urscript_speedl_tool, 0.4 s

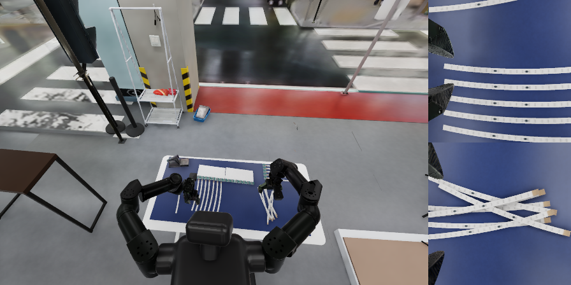R 357 1248 579, 0 100 0, -100 0 -4, 95. L -167 1257 512, 0 100 -1, 99 0 -12, 39. Camera 1308, -1 76 65, 100 2 0

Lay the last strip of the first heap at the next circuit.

speedl(in_tool([0.000, 0.000, 0.000, 0.00, 0.00, 0.00]), a=5) # right
rq_move(1) # right
speedl(in_tool([-0.043, -0.218, 0.012, -0.01, 0.00, -0.07]), a=5) # left
rq_move(146) # left
